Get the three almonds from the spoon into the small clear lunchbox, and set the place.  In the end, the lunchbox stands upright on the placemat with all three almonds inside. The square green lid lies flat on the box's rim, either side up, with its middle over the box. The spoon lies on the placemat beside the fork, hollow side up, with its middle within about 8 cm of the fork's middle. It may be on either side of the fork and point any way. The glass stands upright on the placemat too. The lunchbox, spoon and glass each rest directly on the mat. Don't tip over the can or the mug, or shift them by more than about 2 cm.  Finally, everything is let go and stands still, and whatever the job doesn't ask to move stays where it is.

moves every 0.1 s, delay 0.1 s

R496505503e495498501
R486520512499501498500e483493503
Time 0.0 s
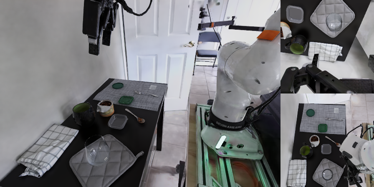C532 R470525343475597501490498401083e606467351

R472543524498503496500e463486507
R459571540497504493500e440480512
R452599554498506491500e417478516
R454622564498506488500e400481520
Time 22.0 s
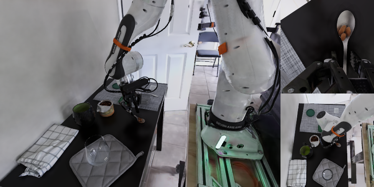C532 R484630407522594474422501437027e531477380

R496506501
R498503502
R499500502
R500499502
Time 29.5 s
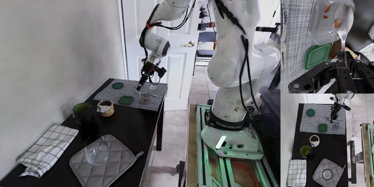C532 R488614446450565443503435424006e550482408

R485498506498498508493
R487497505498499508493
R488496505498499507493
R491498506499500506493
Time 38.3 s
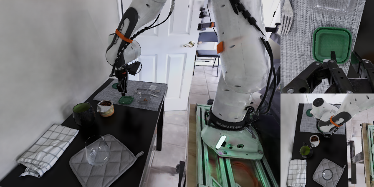C532 R466618442503600501480501402030e534476385

R496498486499501503500
R498498488499501503500
R500498490
R501498491
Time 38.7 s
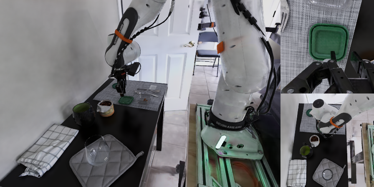C532 R465618441502600501480502402030e534476384

R502498491
R501498491
R501498493
R501498495
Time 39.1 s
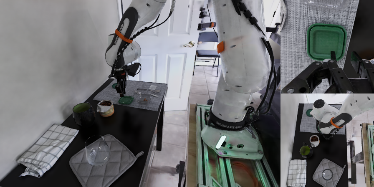C532 R465618439501600501479501402030e535476384

R501499498
hold
hold
hold
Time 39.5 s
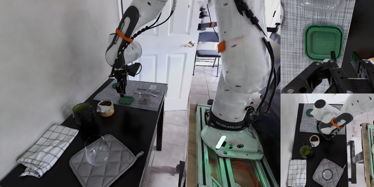C532 R465617438500600500478500402030e536475384

hold
hold
hold
hold
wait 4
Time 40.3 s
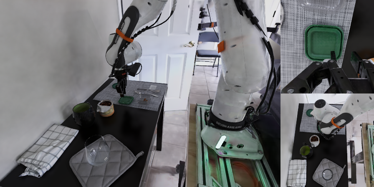C532 R465617438500600500479500402030e536475384

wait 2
R499509500500501500500
R499518499500503500500
R499526499500503500500
R500530498500503499500
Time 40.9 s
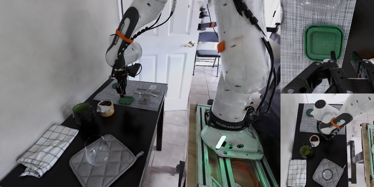C532 R465620438499600500478500402030e534476384

R500528499500503499500
R499520500500503499500
R498515501
R497512501
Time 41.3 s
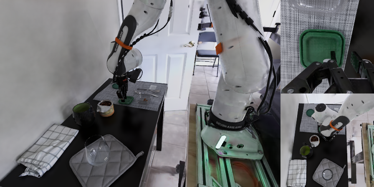C532 R466627437500600500477500403030e531479386

R496511502
R496512502
R496512502
R496513502
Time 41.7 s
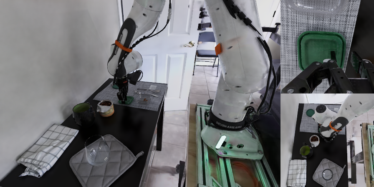C532 R466630437500600500477500403030e530481387

R495512502
R495509503
R495506503
R496503503
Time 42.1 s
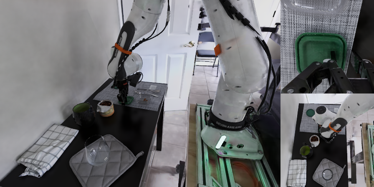C532 R466632437500600500477500403030e528482388

R496502503
R496502502
R497502501
R498502501
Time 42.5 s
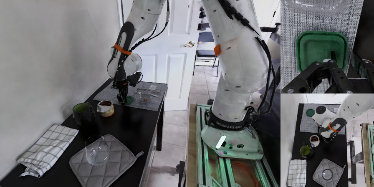C532 R465632438500600500476500403030e528482388

hold
hold
hold
hold
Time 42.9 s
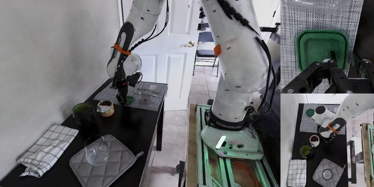C532 R465632438500600500475500403030e528483388

R501501499
R501501499
R501501499
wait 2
R501501499500500500470
R501501499500500500470
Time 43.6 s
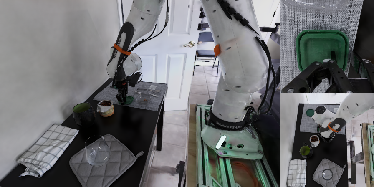C532 R465632438500600500475500403026e528483388

R501502498500500500473
R503503498500500499483
R503503498500500499485
R503503498500500499485
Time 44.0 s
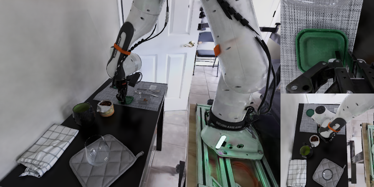C532 R464632438500600500475500403014e528482388

R503503498500500499485
R503503498
R503489498
R503474498
R503454498
R502434499
R501438501
R502451501
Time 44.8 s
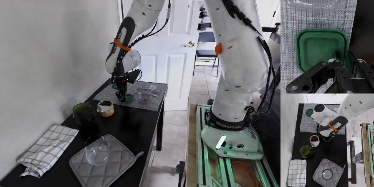C532 R464623438501600499475499403014e531479386

R504469500
R506482500
R507488499
R506488499
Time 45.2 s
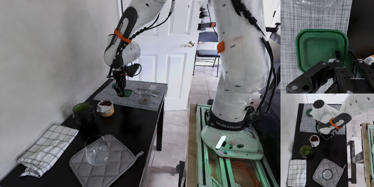C532 R464618438501600499475500403014e535476384

R504489499
R502492499
R501495500
hold
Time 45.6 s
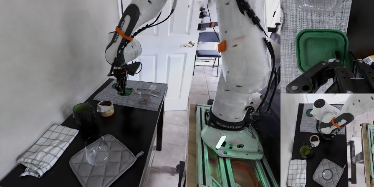C532 R465615438500600500475500403014e537474383

hold
R499503501
R498503501
R498502501
R498502501
R498502501
R498502501
R498502501
R498502501
R498502501
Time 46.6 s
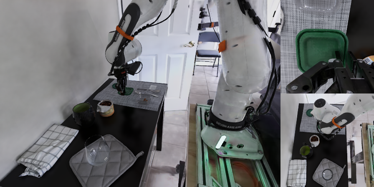C532 R466615437501600500475500403014e537474382

R498501501
R497501502
R497500502
R497500501
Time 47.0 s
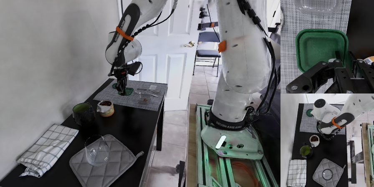C532 R466615437501600500475500403014e537474382

R498500501
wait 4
R511500498
R522500496500502501490
R535501494
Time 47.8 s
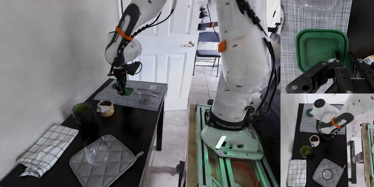C532 R466616438501600500475500403014e537474383

R546499493500504501490
R552496491500504501490
R553493490500504502490
R541491491500503502490
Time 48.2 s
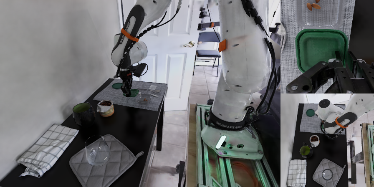C532 R477618437502600500471500404014e540472382

R538493491501502502490
R535495491
R534498492501501502490
R528497493
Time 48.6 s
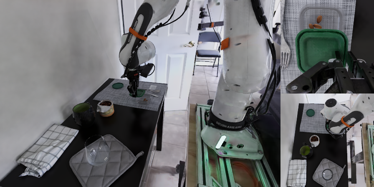C532 R485618435502600500468500405014e545470380

R522501495
R517503497
R514505497
R513506498
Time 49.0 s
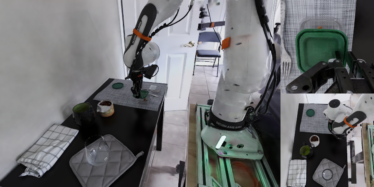C532 R489619434502600500467500406014e546469380

R512508499
R511509499500500502490
R511510500
R509509499
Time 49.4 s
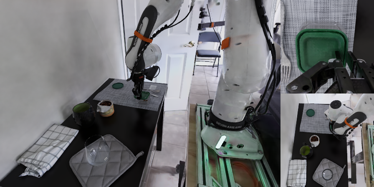C532 R490621433502600500466501406014e546469381

R508506499
R506504499
R506502499
R505501499
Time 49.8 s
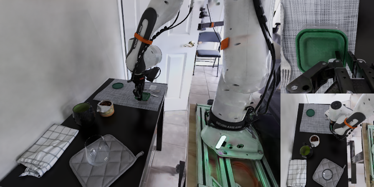C532 R491623433502600500466501406014e545470381

R505501499
R505500498
R504500498
R502499498
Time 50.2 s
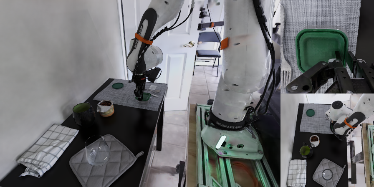C532 R492623434500600500467500406014e545470382

R501498498
R501498498
R501498498
R501498498
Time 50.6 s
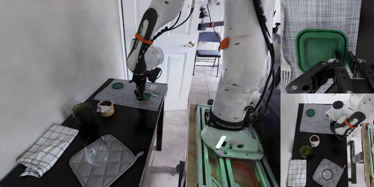C532 R492623433500600500467500406014e545470381

hold
hold
hold
hold
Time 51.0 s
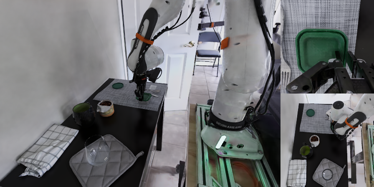C532 R493623433500600500467500406014e546469381

hold
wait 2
R500500500500500500540
R500500500500500500540
R500499500500500500540
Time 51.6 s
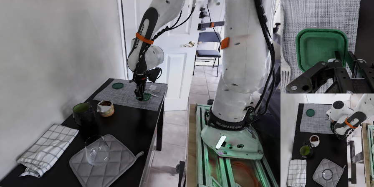C532 R493623433500600500467500406025e546469381

R500499500500500500540
R498487497500500500540
R497475494500500499540
R493470483500500499531
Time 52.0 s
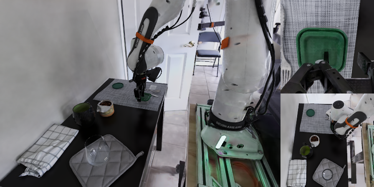C532 R492621433499600500467500405061e548468380

R490468473500500499522
R487474463500501499513
R486480457
R486484455
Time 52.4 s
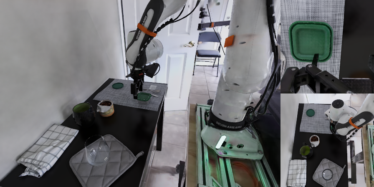C532 R488612425499600499468499405083e553465375

R486486456
R486486457
R486486458
R487486458
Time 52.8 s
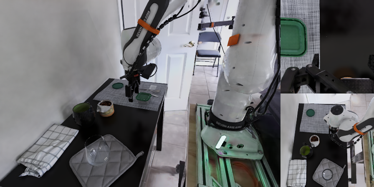C532 R482608412499600499468498405083e557463370

R487486459
R486486459
R486486459
R486486459
